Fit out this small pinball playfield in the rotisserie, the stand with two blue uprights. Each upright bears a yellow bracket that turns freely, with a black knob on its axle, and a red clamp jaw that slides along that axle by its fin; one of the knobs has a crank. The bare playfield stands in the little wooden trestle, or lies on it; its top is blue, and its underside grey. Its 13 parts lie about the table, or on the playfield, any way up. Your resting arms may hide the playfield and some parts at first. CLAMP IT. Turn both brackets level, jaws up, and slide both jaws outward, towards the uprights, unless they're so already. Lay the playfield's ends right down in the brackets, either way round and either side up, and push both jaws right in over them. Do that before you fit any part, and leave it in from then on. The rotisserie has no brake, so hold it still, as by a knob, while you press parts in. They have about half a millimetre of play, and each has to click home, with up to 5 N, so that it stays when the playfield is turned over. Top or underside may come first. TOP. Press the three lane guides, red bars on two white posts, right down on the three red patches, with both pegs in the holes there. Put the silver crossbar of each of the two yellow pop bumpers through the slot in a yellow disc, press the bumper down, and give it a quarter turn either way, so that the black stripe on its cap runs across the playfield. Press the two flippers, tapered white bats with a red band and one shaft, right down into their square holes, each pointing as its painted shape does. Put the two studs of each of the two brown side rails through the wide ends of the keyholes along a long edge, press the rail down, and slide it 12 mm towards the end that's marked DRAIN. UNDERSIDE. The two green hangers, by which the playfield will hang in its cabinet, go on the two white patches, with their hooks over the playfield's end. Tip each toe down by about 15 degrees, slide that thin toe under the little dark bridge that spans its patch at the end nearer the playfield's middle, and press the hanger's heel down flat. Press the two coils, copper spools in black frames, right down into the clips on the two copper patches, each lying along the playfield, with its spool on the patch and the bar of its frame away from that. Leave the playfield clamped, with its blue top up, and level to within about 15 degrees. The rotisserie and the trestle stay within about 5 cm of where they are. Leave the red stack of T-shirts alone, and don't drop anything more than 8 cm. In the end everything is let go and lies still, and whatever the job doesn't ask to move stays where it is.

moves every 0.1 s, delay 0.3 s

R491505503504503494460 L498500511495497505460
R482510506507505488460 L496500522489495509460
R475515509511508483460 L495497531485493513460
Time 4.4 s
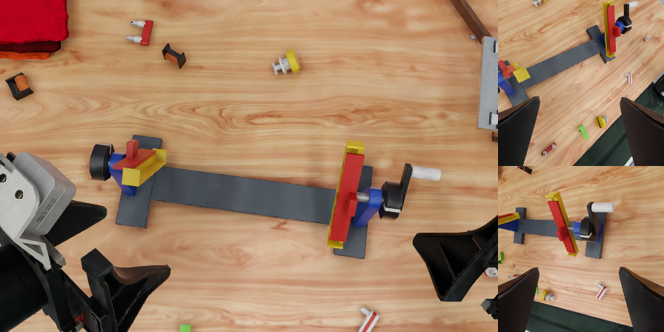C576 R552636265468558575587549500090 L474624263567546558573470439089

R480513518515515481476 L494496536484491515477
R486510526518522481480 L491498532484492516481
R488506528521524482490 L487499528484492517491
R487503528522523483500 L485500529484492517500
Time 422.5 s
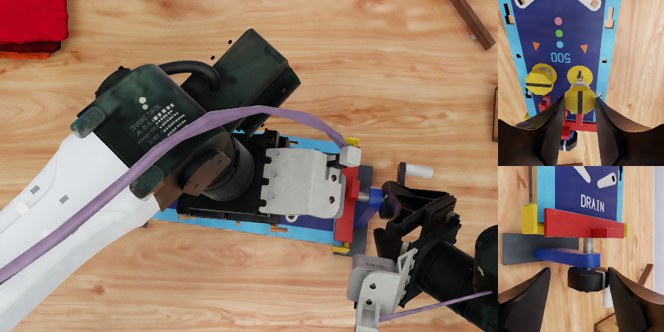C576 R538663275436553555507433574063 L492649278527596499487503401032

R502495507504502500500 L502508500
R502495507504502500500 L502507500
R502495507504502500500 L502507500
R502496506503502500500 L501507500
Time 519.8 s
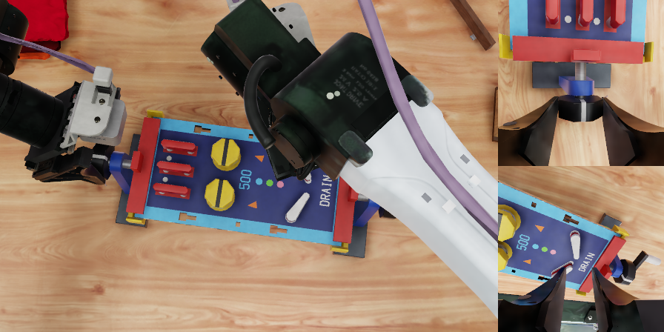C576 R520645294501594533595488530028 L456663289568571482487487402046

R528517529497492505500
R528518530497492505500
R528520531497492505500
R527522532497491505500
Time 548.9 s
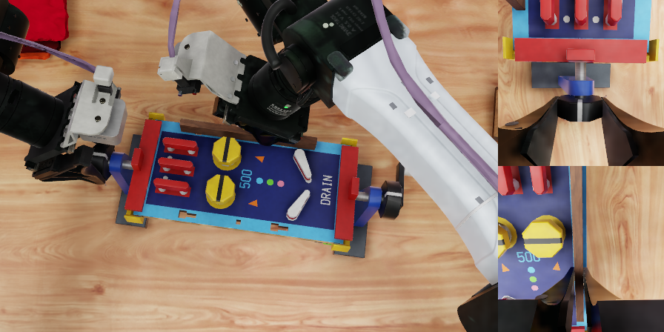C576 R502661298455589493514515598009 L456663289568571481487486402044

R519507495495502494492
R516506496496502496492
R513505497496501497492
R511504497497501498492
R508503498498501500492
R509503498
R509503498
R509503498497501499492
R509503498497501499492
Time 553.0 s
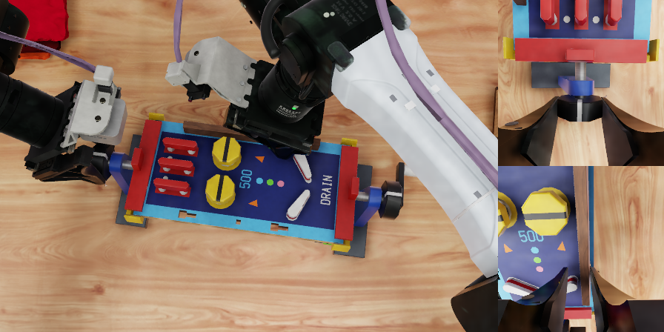C576 R508660295466593488517519597024 L456663289568571481487486402044

R479463512509499514500
R479467512509499514500
R478468512509498514500
R479468512509498514500 L500500500504500499490
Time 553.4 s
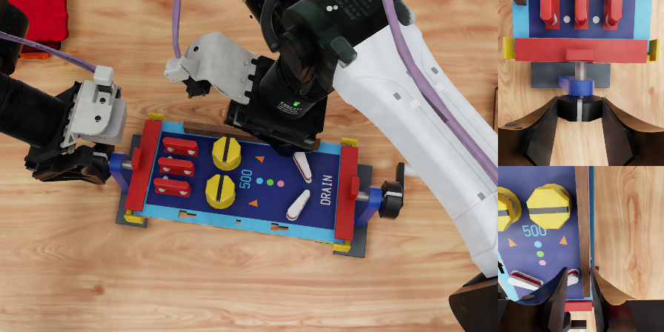C576 R508657295466593488517518597024 L456663289568571481487486402044

R478468512509499514500 L500500500507500499490
R480470510509499514500 L500500500509500498490
R482476510508499512500 L501500500511500498490
R486480509508499510500 L501500501512500498490
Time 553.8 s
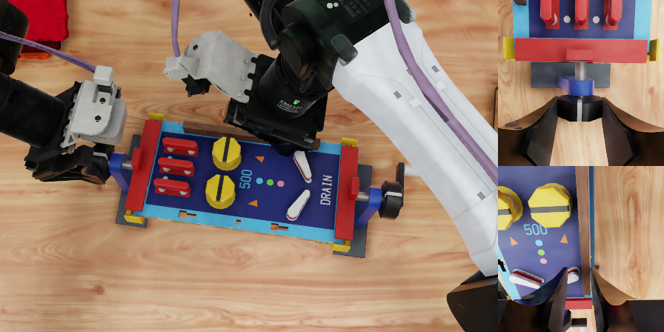C576 R507656295465593488517518597024 L456663289568571482487487402044

R489482508507499508500 L502500500512501498490
R493486507506500505500 L501500501509501498490
R496492505504500503500 L501500501506500498490
R499499503 L501500500503500499490
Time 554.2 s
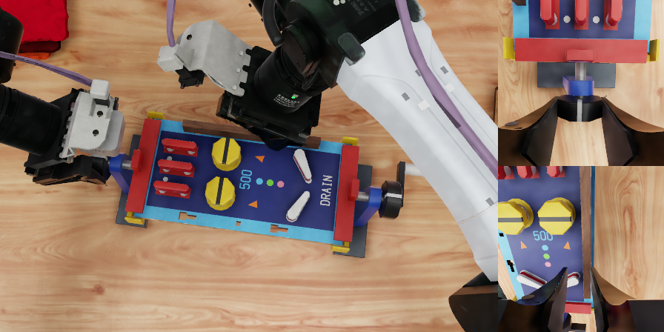C576 R503651297457590492515516598024 L456663289569572490487498401044

R501504501 L501500499503501499490
R502505500
R503506499
R503505499
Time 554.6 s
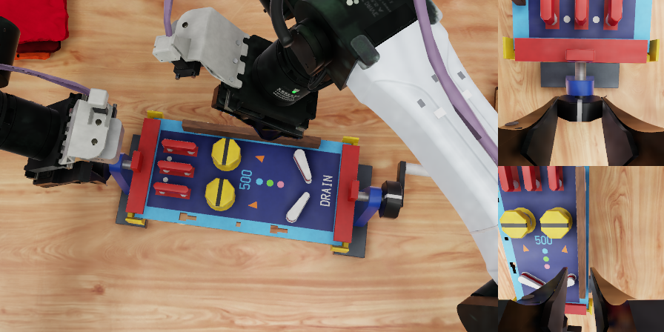C576 R502648298454589495514512598024 L456663289569572491487500401044

R503505499
R503505499
R503505499
R503505499
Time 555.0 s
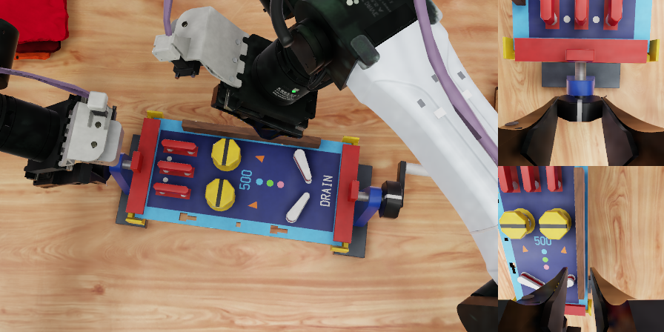C576 R502648298454589495514512598024 L456663289569572492487502401044

R503505499
R502505499
R502504499
R502503499
R502503500
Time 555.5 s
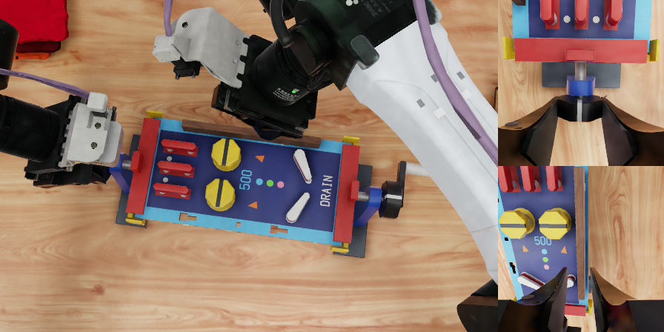C576 R502649298454589495514513598024 L456663289569572492487502401044

R501502500
hold
hold
hold
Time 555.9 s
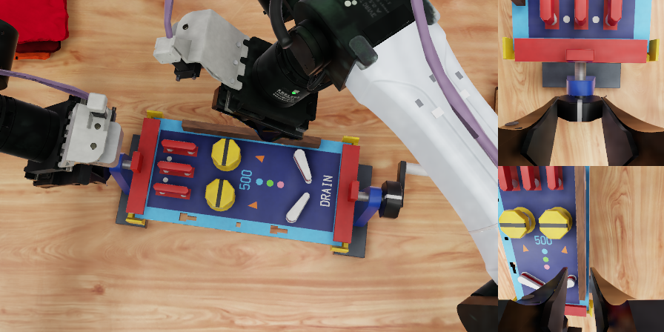C576 R502649298455589494514513598024 L456663289569572492487502401044

R509489497501498502539 L501500499499500499521
R517477494502497505539 L501500499499500499521
R524465491502495508529 L501500499499500499520
R533459490505494512500 L492493500
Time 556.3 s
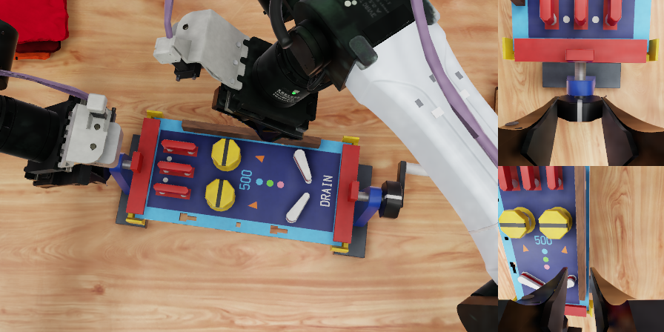C576 R503650297455589494514514598048 L456663289569572492486503401053

R539459490506493515500 L484486501498498501500
R540468488506492515500 L479480502498498501500
R538479489508491515500 L472476504497495502500
R535490488508490515500 L469477503495493502500
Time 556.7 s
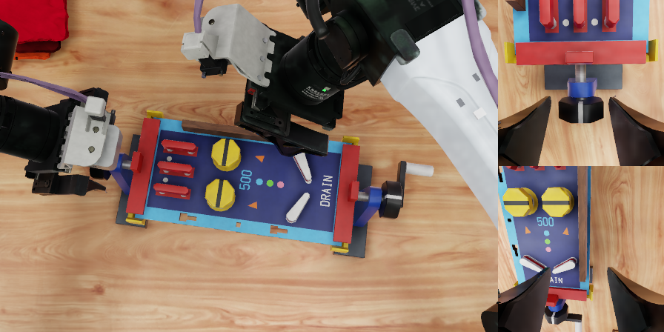C576 R512643296451587495513513598063 L456663289570571492484505401064

R535496487509490515500 L468479500493491503500
R532496489512491516500 L469486500492488504500
R531496489515492517500 L471493500491486505500
R529497487517492517500 L471499501490483505500
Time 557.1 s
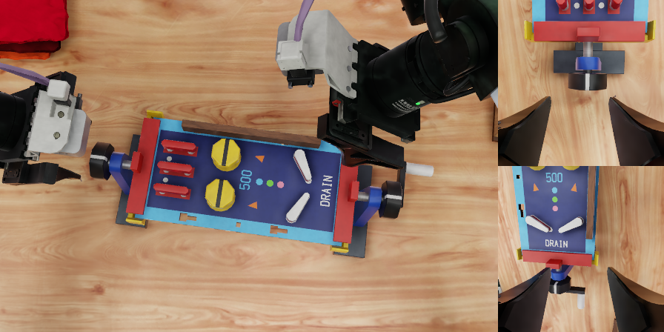C576 R530642291443582495508512599063 L447654293570571498490507401064

R526499484519492517500 L471501503490481506500
R523501483520493517500 L470501504490479507500
R521504481521493516500 L470502506491479508500
R518506480522494516500 L469502508491478509500
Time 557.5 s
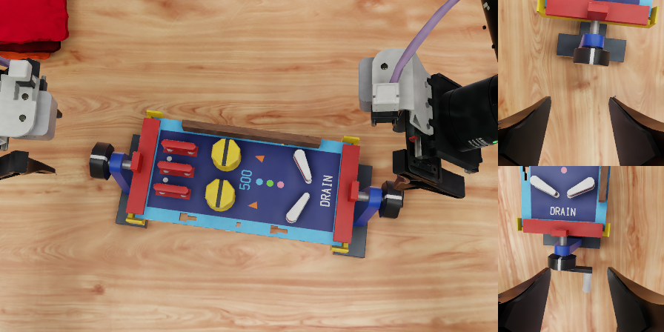C576 R543645284435576501506504600063 L441653293570571503502502400064

R515509479524495515500 L467502509492477509500
R511508481523495514500 L468501509493478509500
R507510481525496513500 L467501510493477509500
R505511481527497513500 L465501511493475510500
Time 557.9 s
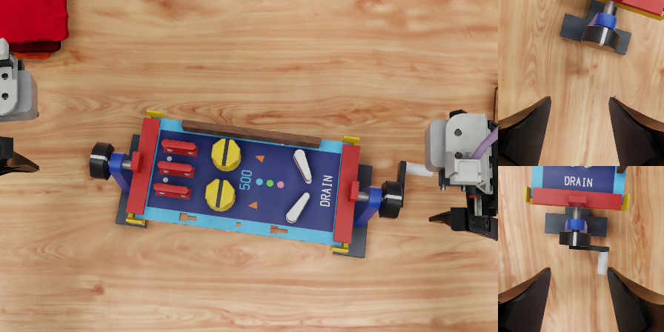C576 R551650276428569509506493600063 L435654294567574508517495402064

R502511484524497512500 L468500510494477509500
R499509491526497511500 L465500511494475510465
R495508500529496512500 L462500512493473510465
R490508511530495513500 L458501514493470511474
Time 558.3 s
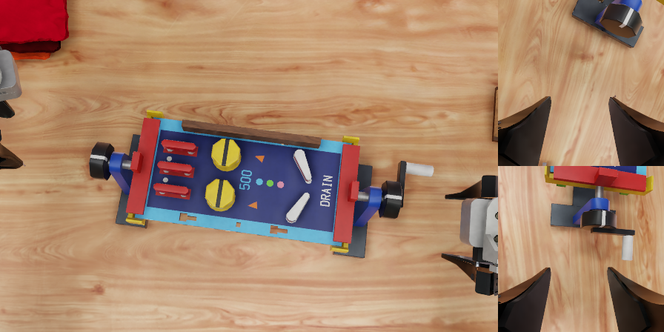C576 R556657266423560521508477597063 L428655296562577515534490407064

R487502521532493514500 L455502515493469511500
R484492532533491514500 L454504517493468511500
R482487536533489515500 L454506518493467511500
R480485531532488516500 L453510519492467511500
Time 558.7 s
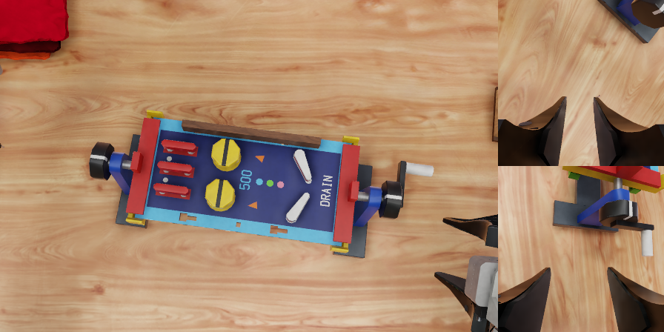C576 R555664265417547531509457590063 L419657298553582523556487418029

R478483526532486516500 L452514519492467511500
R482482518525489513500 L451518519491466511500
R487481512518492510500 L451520519491466511500
R492481507512494507500 L451519519492465511500
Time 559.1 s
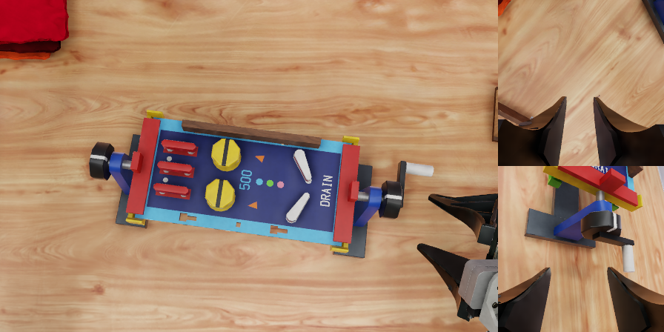C576 R551666272411532534509440580063 L411658301542586529573487433029

R493485503507495506500 L450518520493465511500
R493489499504496506500 L449518519493465511500
R494490499503496505500 L449518519493465511500
R495492499503497505500 L459513516495473510500
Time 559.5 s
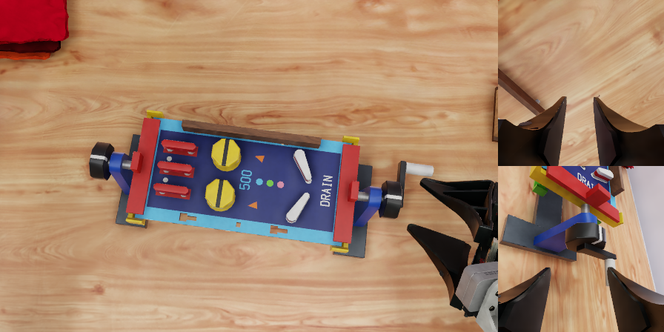C576 R549663275409523533508430571063 L400664304528591531590487458029

R496495499501498504500 L461512514496474510500
R498497499 L464510512496476509500
L463510514497476509500
R500503499 L467509512497480508500
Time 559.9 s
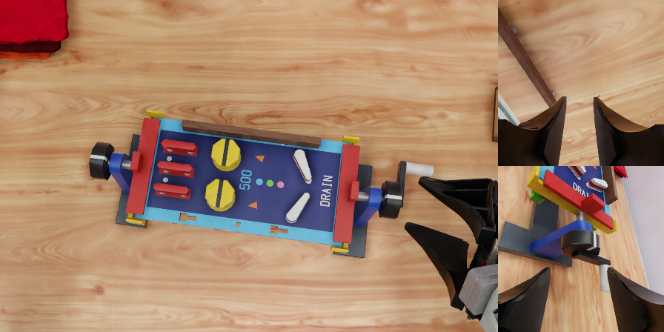C576 R548661275407518531509428569063 L392668307517594530597490478029

R500503499 L469509510497481508500
R501504499 L472507509497483508500
R501503499 L472506509498484508500
R501502500 L472507508498484507500
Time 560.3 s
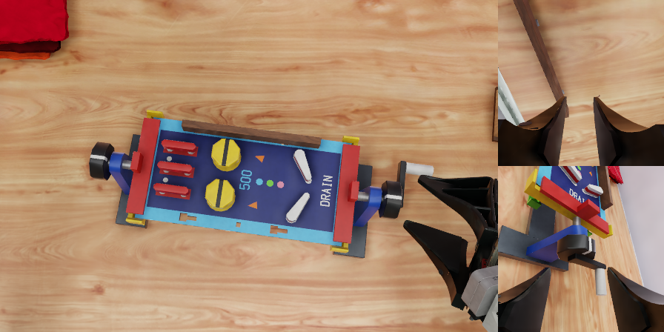C576 R548660275406517531510428569063 L388670308510595528599492490029

L473508507498484507500
L473507508498484507500
L473507509498485507500
L476505508499487507500
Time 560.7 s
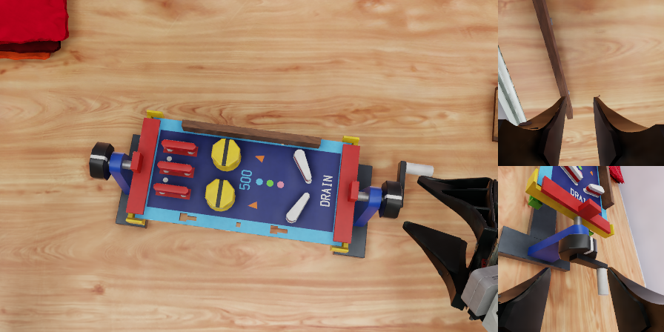C576 R548660275406517531510428569063 L385671309507596527600494498029

L479504506499489507500
L481503504499491506500
L482503505500491506500
L483503505500492506500
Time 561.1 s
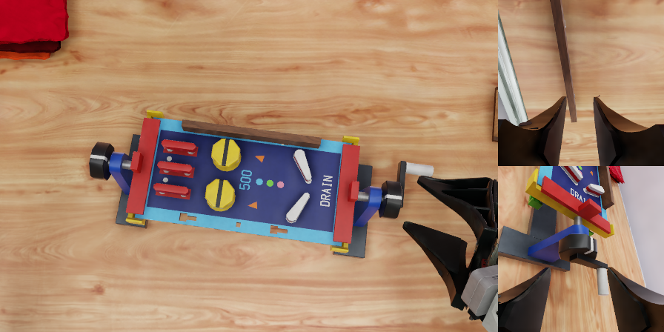C576 R548660275406517531510429569063 L383672310504596526600495503029

L483503505500492506500
L484502505500493505500
L488502504500495504500
L493500502500497502500
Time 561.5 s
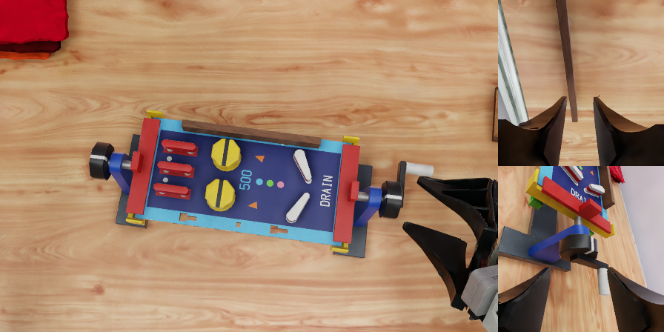C576 R548661275406517531510429570063 L381673311501597526600498507029

L498500501
hold
hold
hold
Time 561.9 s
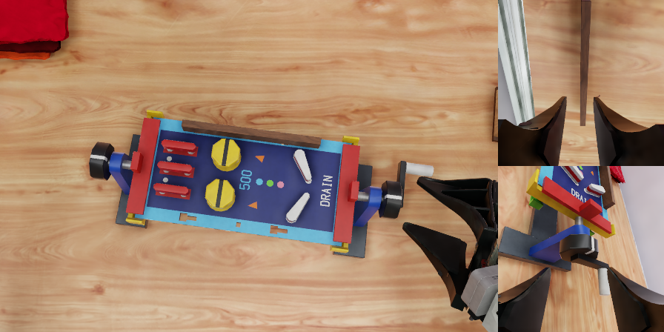C576 R548661275406517531510429570063 L378673311497597526599501511029

hold
hold
hold
hold
hold
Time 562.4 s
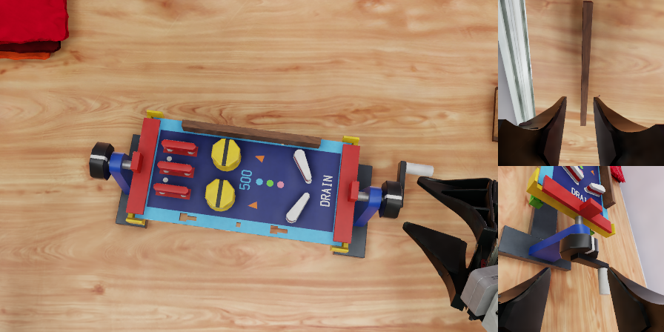C576 R548661275407518531509429570063 L378673311497597526599501511029

hold
R491502503 L503506503
R484503505 L504512505
R482502507 L504514506
R485494514504501499500 L504514506
R486492515504501499500 L504513504
R486493513503501500500 L504511502
R484492509504499501500 L505512501
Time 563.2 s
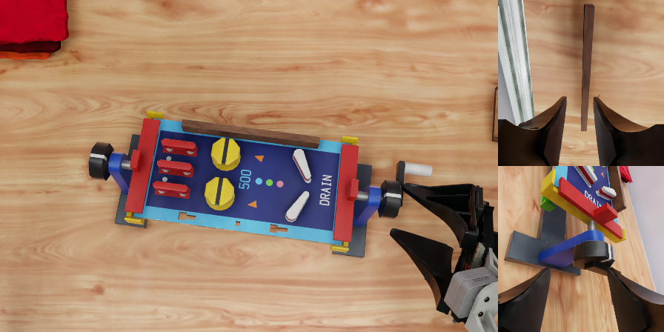C576 R544664275407520531509430571063 L377676313497597526599501511029

R487492505502498502500 L506511499
R494494504 L506514497
R498494504 L507516497497500498500
R498494504 L507518497497500498500
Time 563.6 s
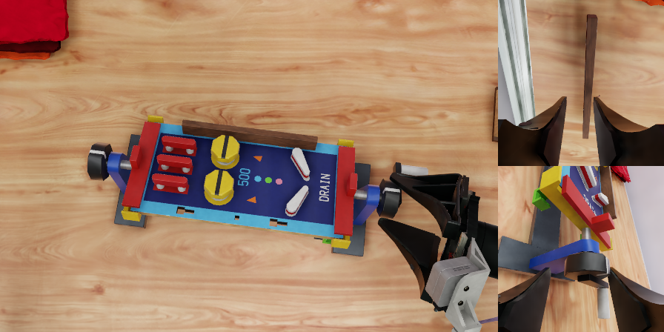C576 R540664277407520530508429570063 L377677314496596528599501511029

R499495504 L507517497497500498500
R499495504 L507513497
R499495503 L507508497
R500496503 L507507496
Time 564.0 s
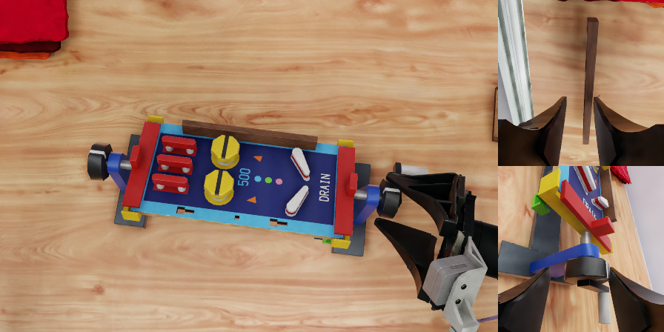C576 R540664277407519530508430571063 L377680314496596526599501511029

R500497502 L507507496
R500498502 L507507496
R500498501 L506505496
L504502498
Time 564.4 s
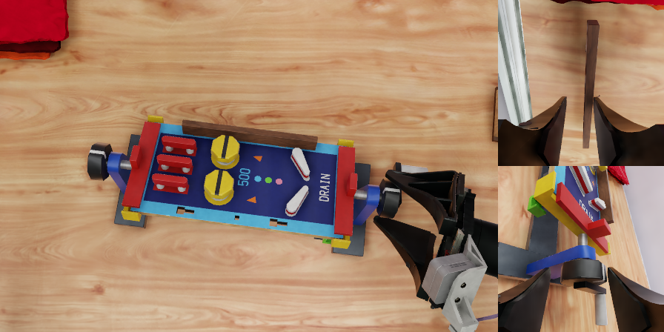C576 R539663278407519531509429570063 L377681314497597526599501511029

hold
hold
hold
R500499500501500500460 L500499500501500500471
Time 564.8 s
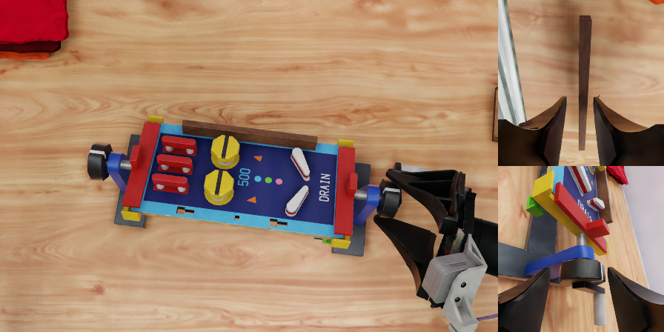C576 R539663278407519531509429570063 L378682313497597525599500511029

R500499500501500500460 L500499500501500500471
R500499500501500500460 L500499500501500500481
R500501499499500500460 L500498500500500500492
R500501499499500500460 L500498500500500500492
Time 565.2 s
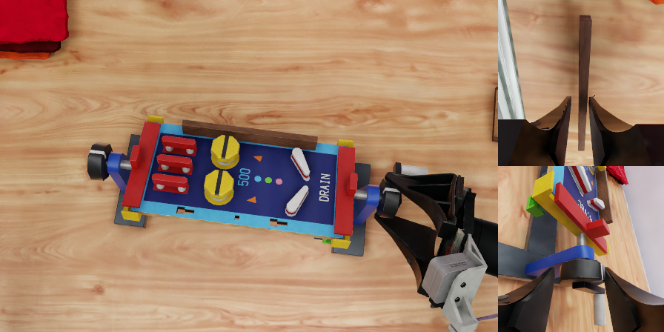C576 R539662278407518531509428569047 L378682313497597525599500511009

R500501499499500500460 L500498500500500500492
hold
hold
hold
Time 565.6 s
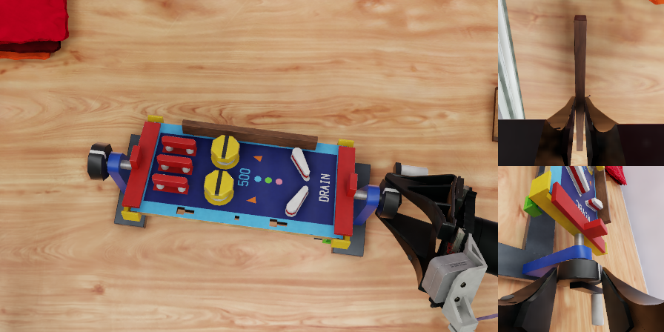C576 R539662278407519532509428569047 L379682313498597524599500511009

hold
L500485499
L500471499
L505455494500502500492
L510440490501505500492
L519442480501509500492
L525447473501512500492
L531456468500515500492
L526474471498513499492
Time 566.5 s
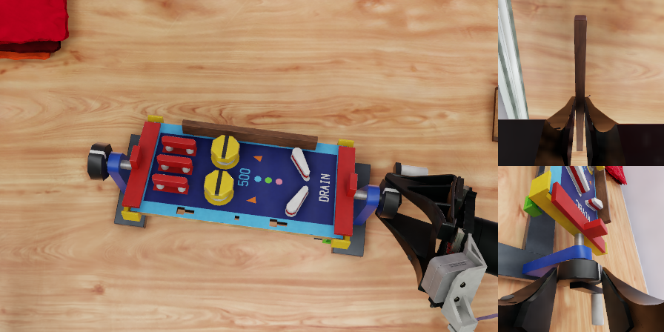C576 R539662278407519532509428569047 L381670311499597525600499509009

L526481469497514498492
L525483469497515498492
L529481464497516498492
L523479471498514499492
